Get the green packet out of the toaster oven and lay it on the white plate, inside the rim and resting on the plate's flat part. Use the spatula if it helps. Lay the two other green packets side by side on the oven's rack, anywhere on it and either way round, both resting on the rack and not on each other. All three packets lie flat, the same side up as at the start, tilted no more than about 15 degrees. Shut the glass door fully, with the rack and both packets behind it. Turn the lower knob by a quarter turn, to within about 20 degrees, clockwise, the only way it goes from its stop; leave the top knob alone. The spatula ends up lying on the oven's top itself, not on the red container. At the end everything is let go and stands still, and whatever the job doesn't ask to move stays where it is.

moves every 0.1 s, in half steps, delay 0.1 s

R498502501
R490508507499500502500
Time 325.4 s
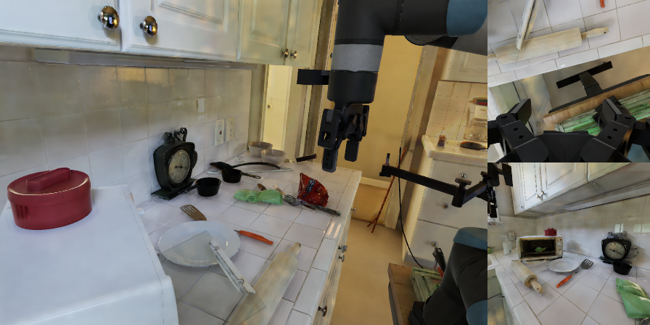C518 R542541376501600499565500576085

R477518514499500504500
R464528523500500508500
R452540530499498510500
R443548538501498513500
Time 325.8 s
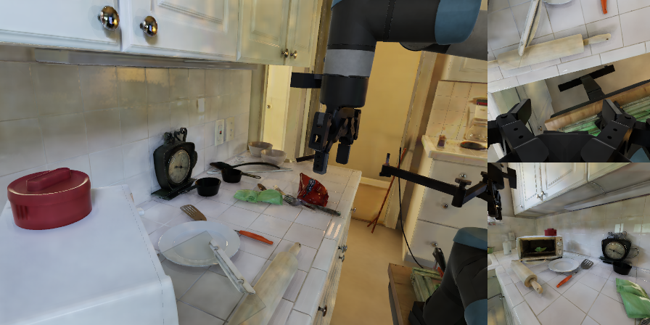C518 R538544379498600499565502576085

R439558545498498514500
R435564552499498516500
R434570558501498517500
R434574564503498520500
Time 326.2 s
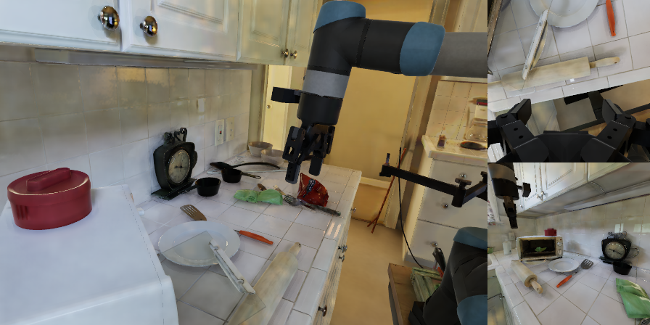C518 R526553387488599499563508577085

R438580570503498520500
R442582573504496522500
R448584574506496523500
R456582573508494523500
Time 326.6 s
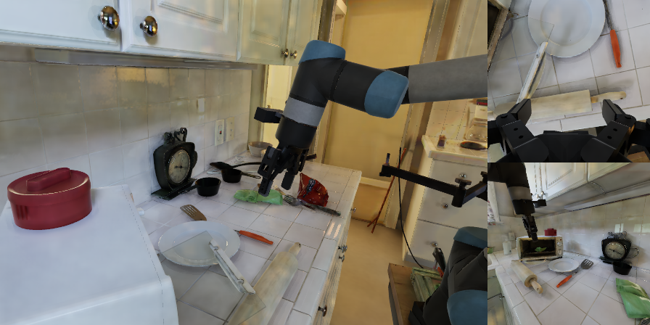C518 R515566400475597501560514578085

R466582574508496523500
R473580571510494524500
R482578570512496522500
R492572564514494523500
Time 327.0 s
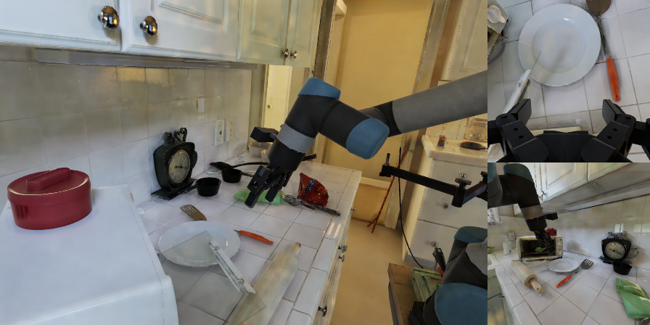C518 R509580413461592506555518581085

R500566558515496521500
R508560552517494521500
R514554546517494520500
R522548540520494518500
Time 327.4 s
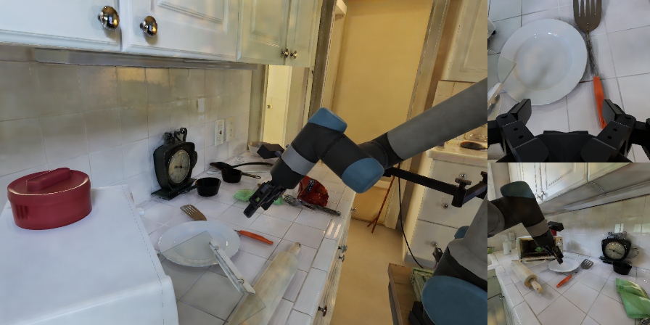C518 R508591424448584514550517585085

R524540532518496516500
R526534524518496516500
R528526518517496513500
R530520513518496511500
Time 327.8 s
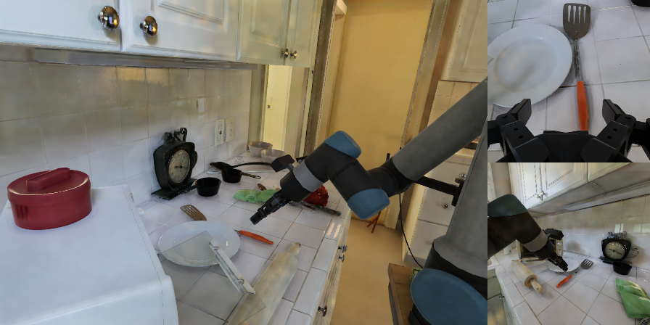C518 R512597430439576522546511588085

R529514508518498509500
R528512504516498509500
R525508501514498508500
R521506498512498508500
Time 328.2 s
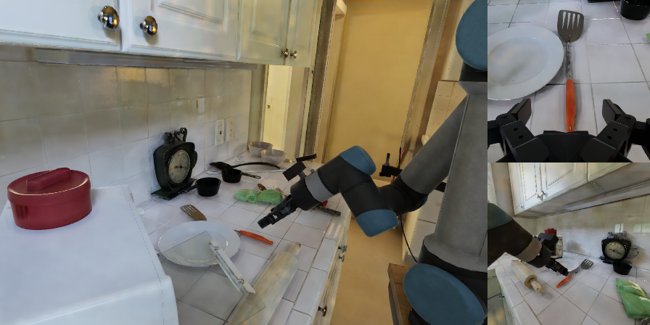C518 R517599432434569529544504590085

R518504497509498505500
R516504496507498504500
R509502496
R505502497
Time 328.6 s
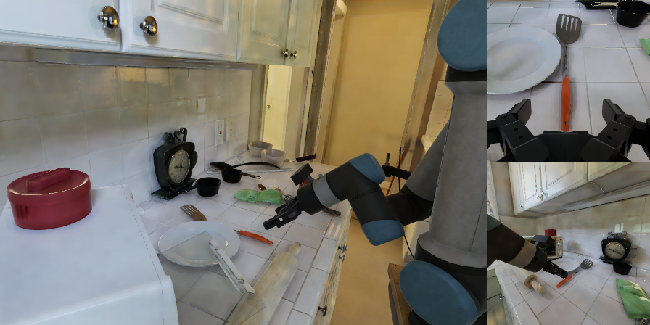C518 R520599432431565532543500590085

hold
R502502499
R503502497
R503502497
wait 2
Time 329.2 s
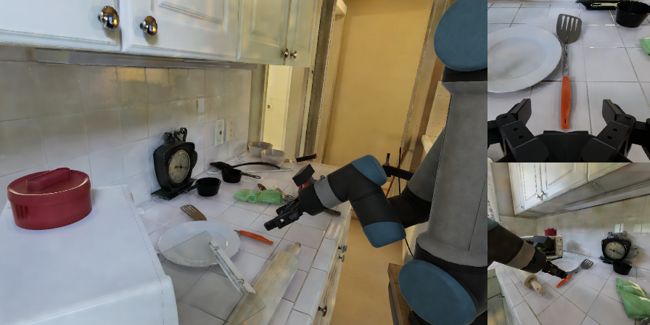C518 R520599432431565532543500591085

hold
R493508502500500500462
R484518506500500500462
R479524509500500500463
R478524510500500500478
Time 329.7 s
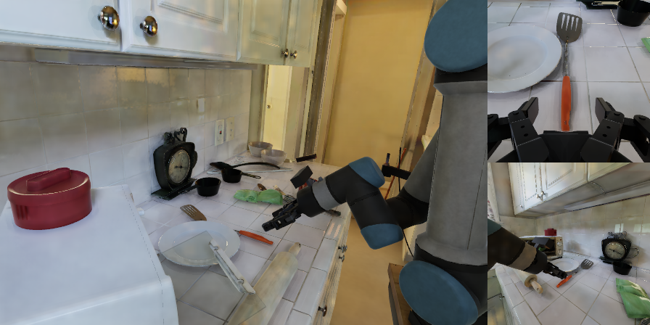C518 R519601432431565532542500591061

R478522510500500500494
R476522510
R479520509
R478522510
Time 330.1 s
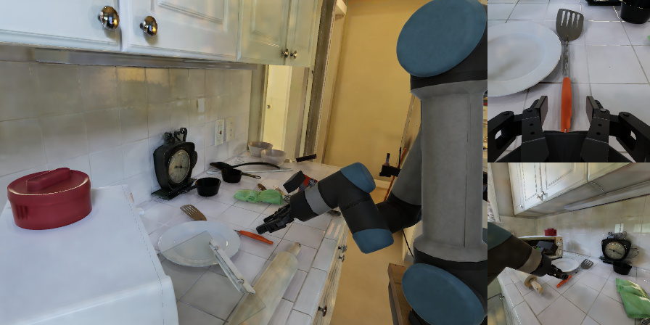C518 R515605434431565532542500591047

R480524511
R481522509
R488518505
R491514504
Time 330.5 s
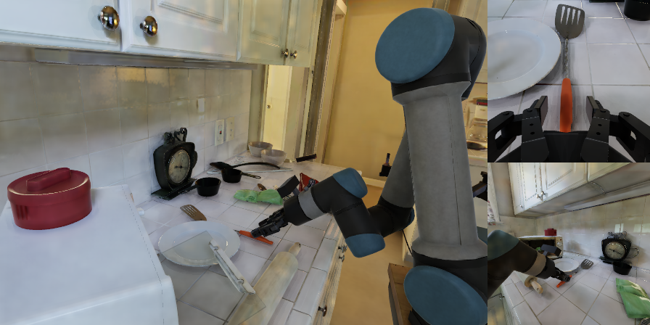C518 R512609435431565532542501591047

R495514505
R493514504
R495510503
R498506501
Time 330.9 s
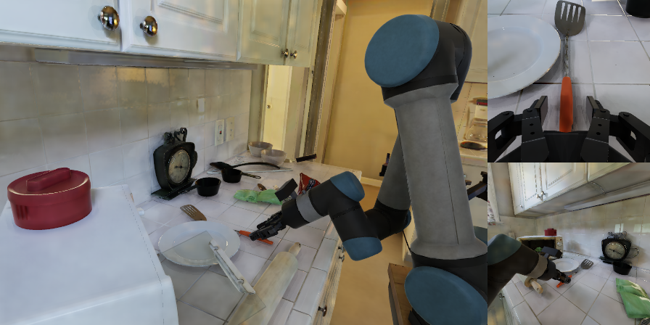C518 R511612435431565532542501591047

R499502502502500499460
R499502502501500498460
R498500501500500500460
R498500501500500500470
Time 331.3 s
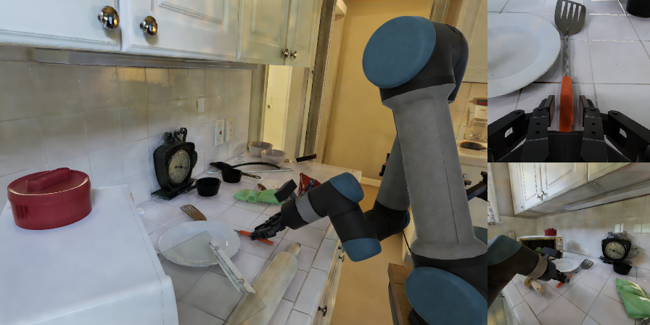C518 R511612435431565532542500591023

R498500501500500500484
R499500502500500500484
R500500500500500500484
hold
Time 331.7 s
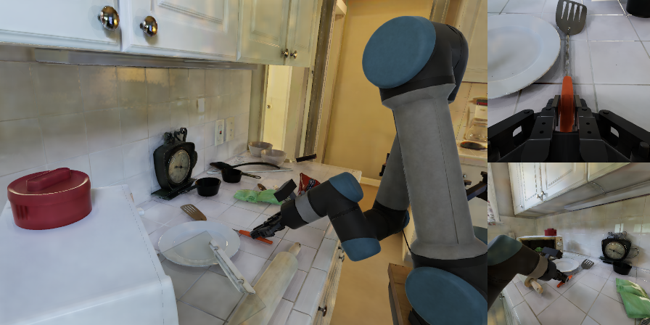C518 R511612436431565532542500591016

hold
hold
hold
R500476500
R500454500
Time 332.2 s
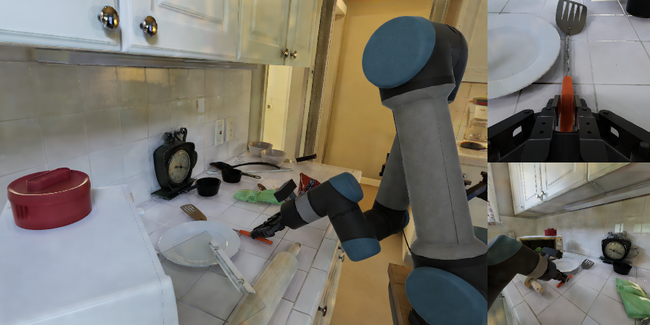C518 R511612436431565532542500591016

R504418495500492500490
R507402491500484500490
R513394485500472500490
R516400482500466500490
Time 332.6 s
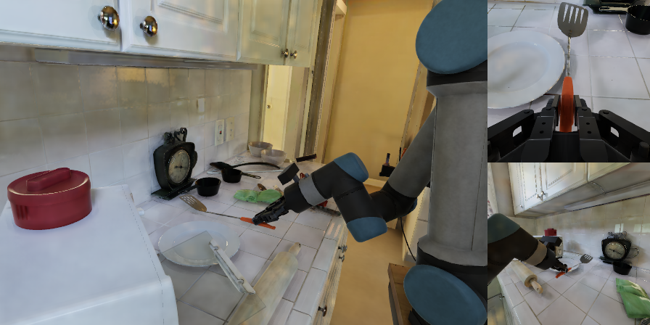C518 R511598434430566528537500593016

R519404478502460501490
R517404478501460502490
R517404476501460502490
R517406476500462500490
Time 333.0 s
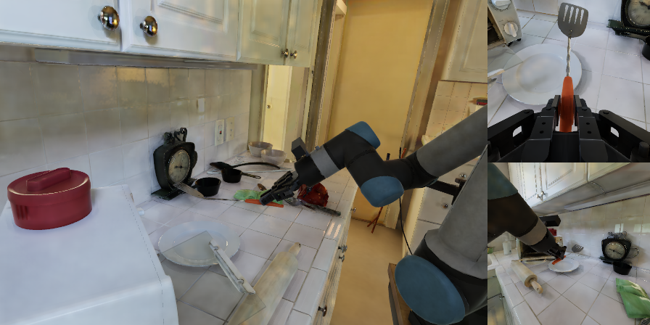C518 R515581430425565510513500599016

R519410478502464501490
R516416482500466500490
R509448490500480500490
R503476497500492500490
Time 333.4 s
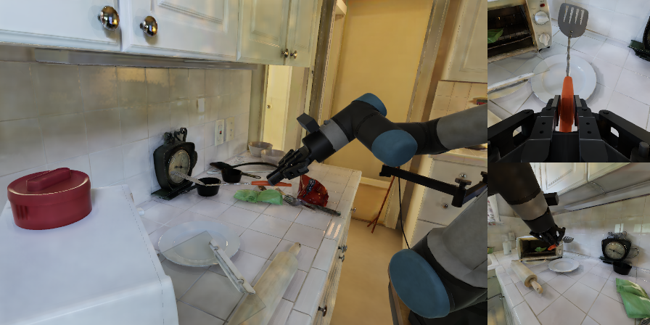C518 R518566426424565493491500600016

hold
hold
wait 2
R493496496500494500490
R477490485500482500490
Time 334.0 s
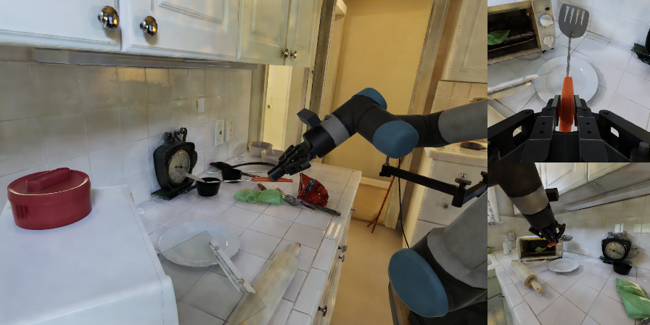C518 R518564426425565492489500599016

R451480467501464498490
R426472448499446498490
R404468427499432498490
R393468407496422501490
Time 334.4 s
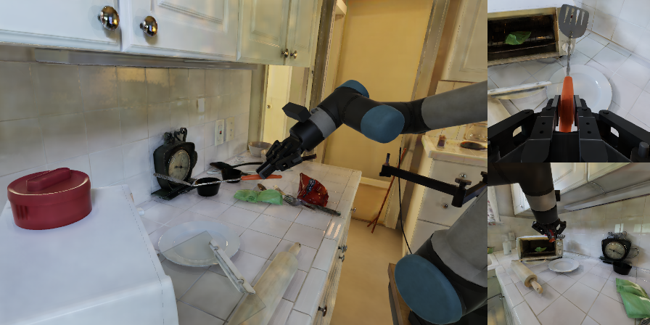C518 R508561420429566475466500594016

R388470389495418503490
R390474375493418504490
R397480366492420506490
R409484366490428507490
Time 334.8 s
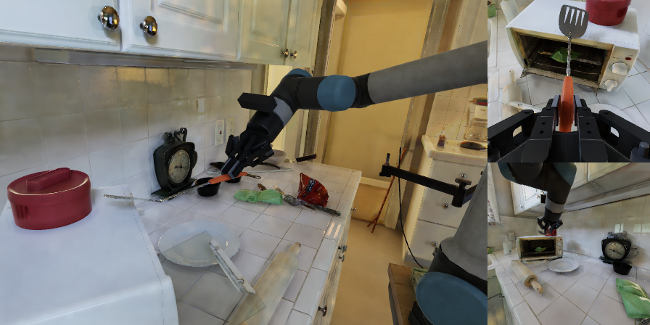C518 R489555400450564442425501566016

R425490377490438507490
R448494400490454505490
R469498435495470503490
R488500470498488501490
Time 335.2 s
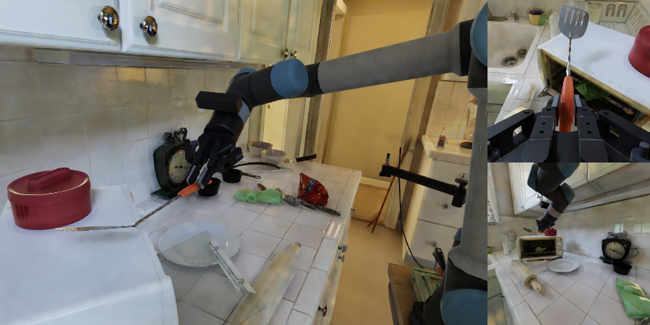C518 R476553380472558424406500535016

R496502493
hold
hold
hold
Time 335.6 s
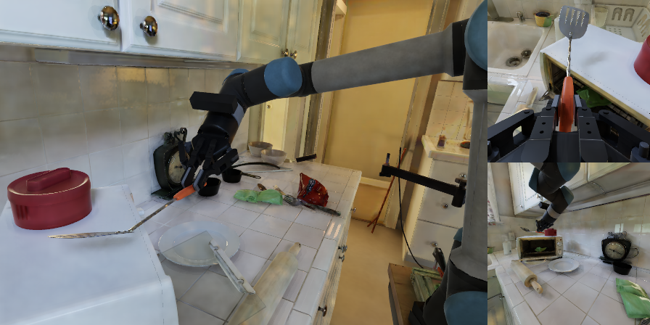C518 R475553377474558423405499532016

hold
R490502493498498499490
R479502488
R471504484
R471504485501498498490
R471504485
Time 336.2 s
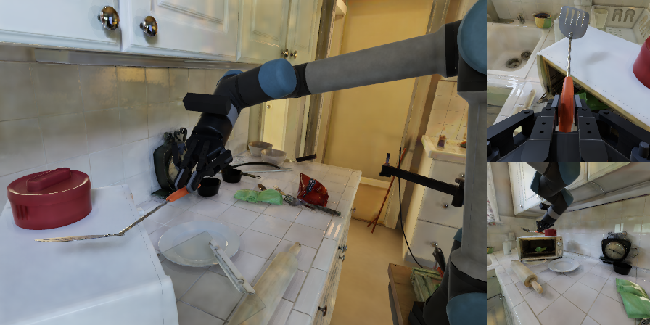C518 R472554375475557422405500531016

R469502485500496500490
R470504483
R469504485499496502490
R470504483
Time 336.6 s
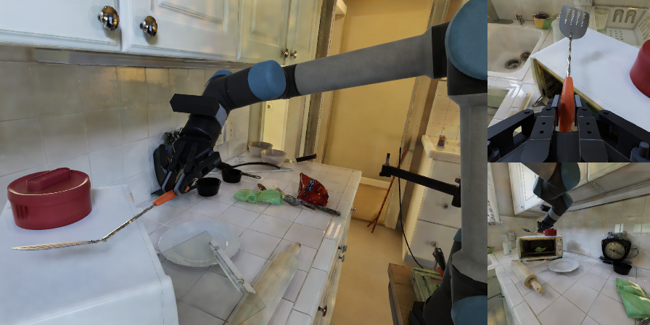C518 R467554373476557421404501529016

R478502490
R477502487500498500490
R474502488
R467504484500496500490
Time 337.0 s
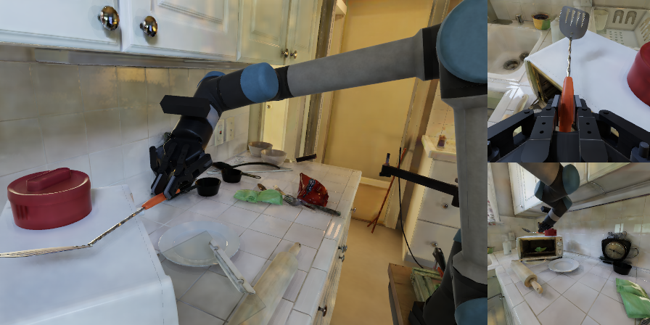C518 R463555370477557421404501528016

R469504485
R470504483
R470504483500498500490
R468504482
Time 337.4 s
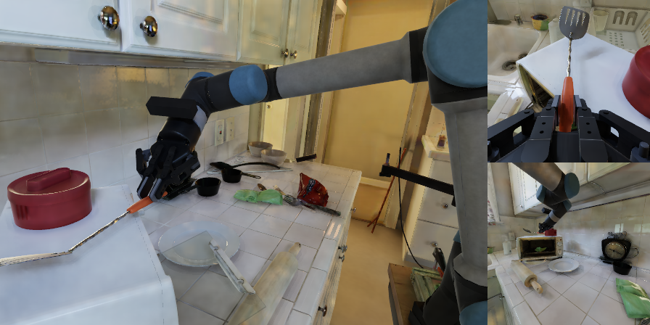C518 R458555368479557421404501527016

R476502489
R478502490500498500490
R476502489
R470504483500496500490
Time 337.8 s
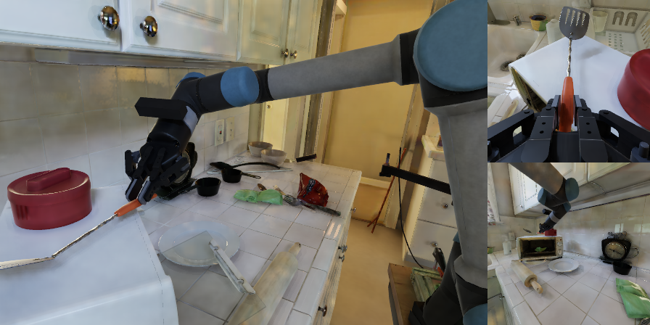C518 R453556365480557420403501525016

R470506483
R470504483500496500490
R477504487
R479508488
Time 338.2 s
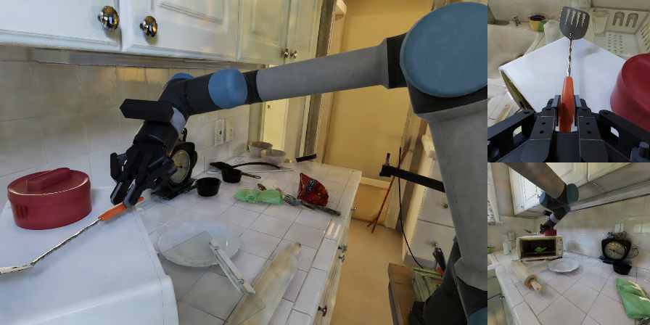C518 R448557363481557420403501524016

R480514488
R482516491
R489514495
R493514496
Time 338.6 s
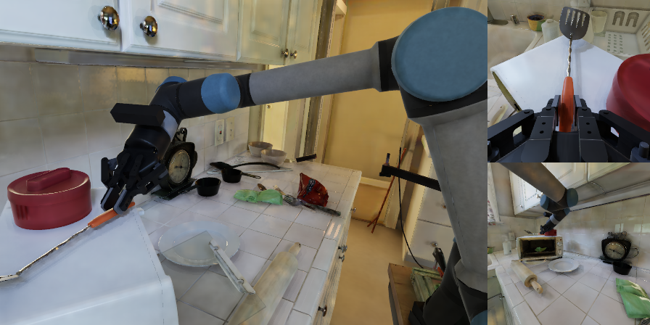C518 R445559361482557420403502523016

R493514496
R495510496
R496506499
R499504498500498500523
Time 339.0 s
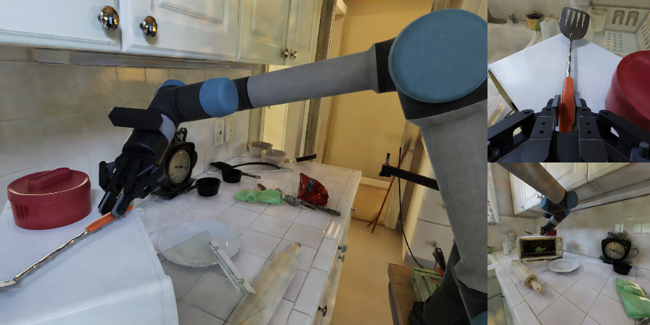C518 R445560361482557420403501523016

R499504498500498500523
R499502498500498500523
R500502500500500500514
hold
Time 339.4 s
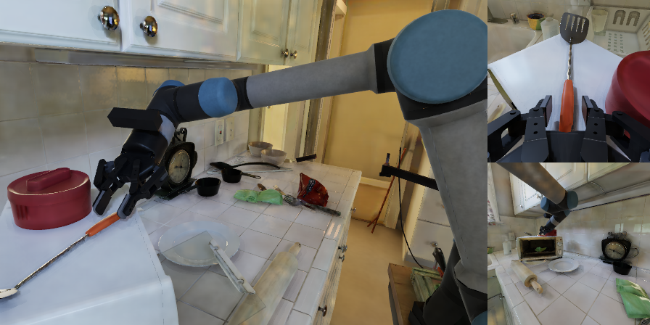C518 R444560361482557420403501523038

hold
hold
hold
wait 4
R507478510500504500512
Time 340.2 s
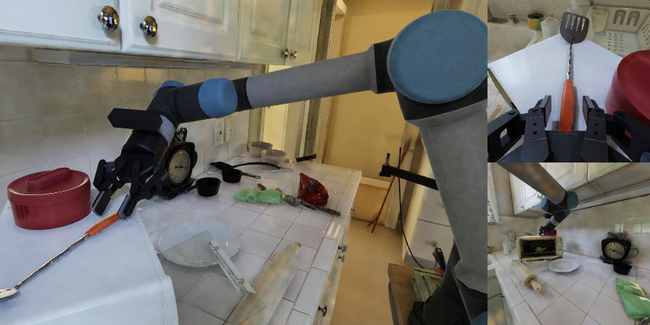C518 R444561360482557420403501522039

R516456523500508500512
R525462528500512500512
R529482523500514500500
R530498517500516500500
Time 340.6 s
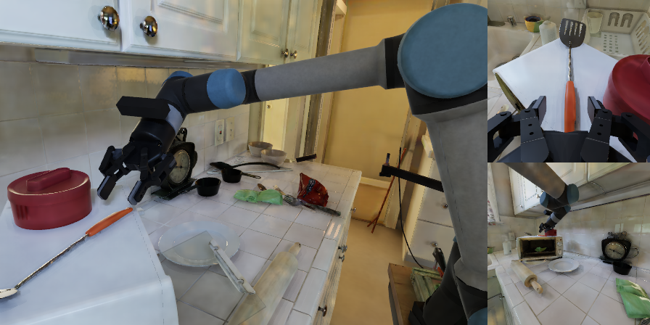C518 R447556364478557421404501527051

R529496516500518500500
R528496518500518500500
R523496515499514502500
R523494515501512502534
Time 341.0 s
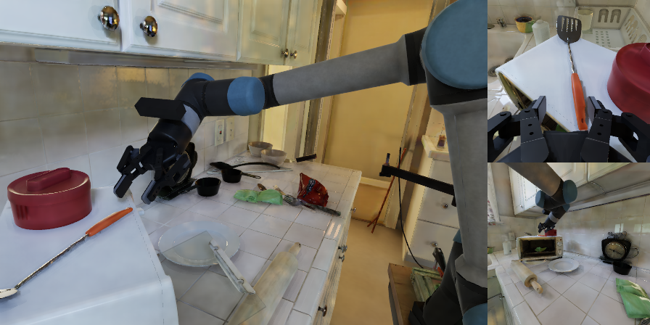C518 R452556367471557423407502537051

R521496512501512502534
R523496515500514500533
R521496514500514500521
R520494512500512500508
